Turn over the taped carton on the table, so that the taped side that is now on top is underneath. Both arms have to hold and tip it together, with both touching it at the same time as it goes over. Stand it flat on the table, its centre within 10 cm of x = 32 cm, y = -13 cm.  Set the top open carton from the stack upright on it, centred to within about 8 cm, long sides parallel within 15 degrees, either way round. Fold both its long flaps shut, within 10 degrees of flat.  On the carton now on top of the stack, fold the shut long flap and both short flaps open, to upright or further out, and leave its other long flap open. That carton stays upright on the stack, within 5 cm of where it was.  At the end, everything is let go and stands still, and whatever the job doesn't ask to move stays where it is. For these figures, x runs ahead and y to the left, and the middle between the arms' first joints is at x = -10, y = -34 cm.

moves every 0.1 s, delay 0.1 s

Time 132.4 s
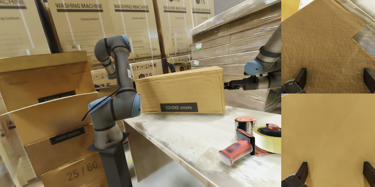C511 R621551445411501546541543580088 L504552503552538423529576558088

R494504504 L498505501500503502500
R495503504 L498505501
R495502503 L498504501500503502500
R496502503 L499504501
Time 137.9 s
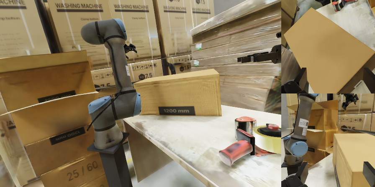C511 R610509393413500549549500587087 L493468510554571455418533454088

R488491486 L491463493487472526500
R492494489 L487464493488472526500
R497498496 L463470487496469523500
R499499498 L442474482504468522500
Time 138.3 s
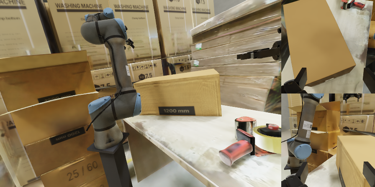C511 R607507389413500549549500587087 L489456507546580461432503427088

L426477476510467520500
L426477477510468520500
L425479476509469519500
L424481477508470518500
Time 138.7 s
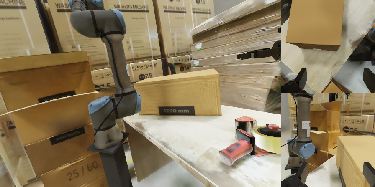C511 R607506389413500549549500587087 L460447498531594490472499404088

L423488477504475514500
L422494477501480510500
L421498477499483507500
L421497477499483507500
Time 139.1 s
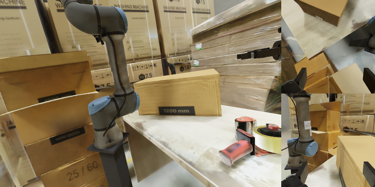C511 R607506389413500549549500587087 L435443491519598500497500400088

L421497478500483507500
L421497478500483507500
L421499477500483507500
L421501477499484506500
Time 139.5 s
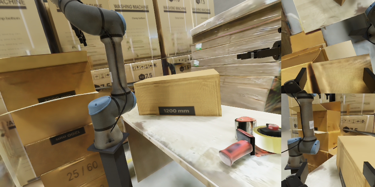C511 R607506389413500549549500587087 L403442482509600503522501402087

L421505477498486505500
L421508477498487505500
L429509478498489504500
L436508480499490504500
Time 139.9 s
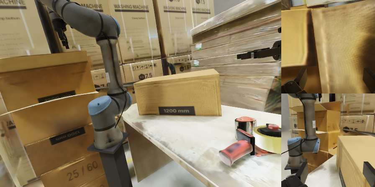C511 R607506389413500549549500587087 L375444473502600502538501408087

L455506486499494502500
L469504491499496502500
L487502497
L494501499
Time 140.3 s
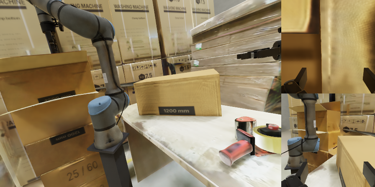C511 R607506389413500549549500587087 L363446469499600501544501410087

hold
hold
L492504497
L485507494
L468514486500501499500
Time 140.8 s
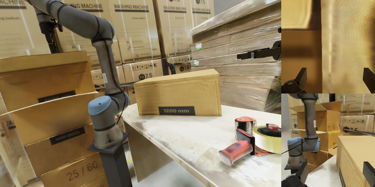C511 R607506389413500549549500587087 L360446469499600501544501410087

L457520481499501498500
L459532482
L470540486
L485538493
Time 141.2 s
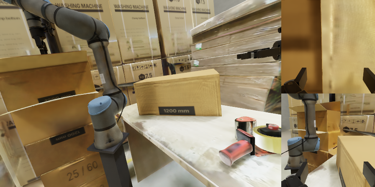C511 R607506389413500549549500587087 L347455463501600500543500410087

L493529496
L499527499
L501530499
L501530499
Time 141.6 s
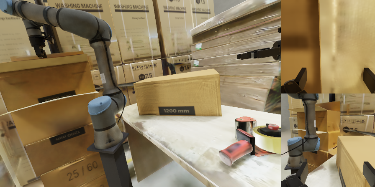C511 R607506389413500549549500587087 L344467462501600500543500410087

L500528500
L500520500
L500514500
L501505500
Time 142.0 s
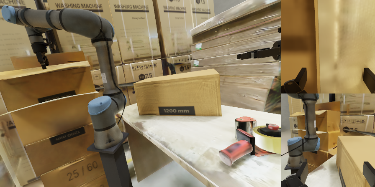C511 R607506389413500549549500587087 L344477462501600500543500410087

L500503500
hold
hold
L501500501500501501460
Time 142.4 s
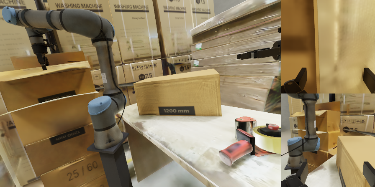C511 R607506389413500549549500587087 L344477462501600500543500410087

L501500503500502501460
L499499506500502501460
L497500508500501500460
L495500509500500500460
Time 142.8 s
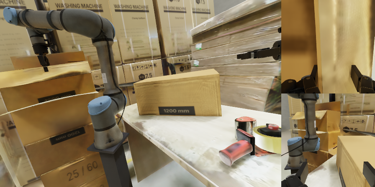C511 R607506389413500549549500587087 L344477463500600500542500409047

L495500509500500500460
L495500509500500500465
L496500508500500500481
L497500505500500500486
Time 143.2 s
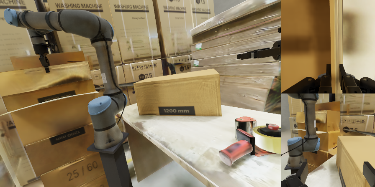C511 R607506389413500549549500587087 L343477466500600500542500409014

L499500503500500500486
L499500501500500500486
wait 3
L500496500
L500492500
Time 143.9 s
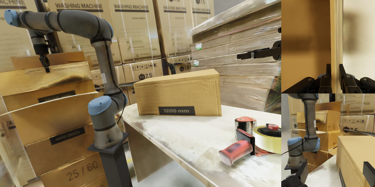C511 R607506389413500549549500587087 L342477467500600500542500409014

L500480500
L500471500
L511463508500501500490
L522461515500502500490
